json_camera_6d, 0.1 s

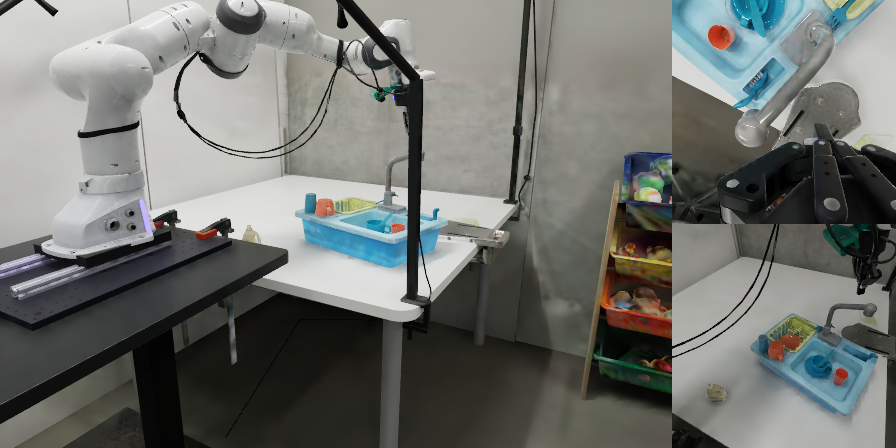R 230 -238 1426, 17 95 27, 0 -28 96, 0. Camera 468, 0 -96 -28
{"arm": {"position": [0.230, -0.238, 1.426], "rotation": [-0.985, 0.167, 0.047, 0.000, -0.277, 0.961], "gripper": 0.000}}

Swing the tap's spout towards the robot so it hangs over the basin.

{"arm": {"position": [0.229, -0.238, 1.427], "rotation": [-0.985, 0.169, 0.045, -0.004, -0.277, 0.961], "gripper": 0.000}}
